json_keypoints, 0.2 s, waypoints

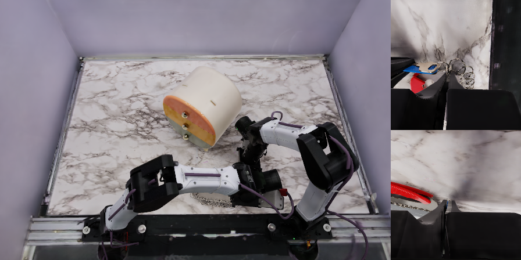R 162 -126 16, -25 24 -94, -16 -97 -21, 3. L 99 -110 27, 8 -24 -97, -98 15 -12, 4. Camera -164 38 965, 49 0 -87, -1 -100 0
{"right": {"points": [192.4, -155.3, 128.2, 163.9, -114.9, 18.2, 160.1, -137.5, 13.4]}, "left": {"points": [89.5, -81.7, 143.0, 87.7, -108.4, 25.4, 111.0, -111.9, 28.2]}}

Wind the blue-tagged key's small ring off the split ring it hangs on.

{"right": {"points": [190.0, -156.6, 127.2, 161.4, -117.9, 16.8, 158.0, -137.2, 12.7]}, "left": {"points": [89.0, -80.0, 143.5, 88.2, -106.1, 26.0, 107.8, -109.2, 28.2]}}
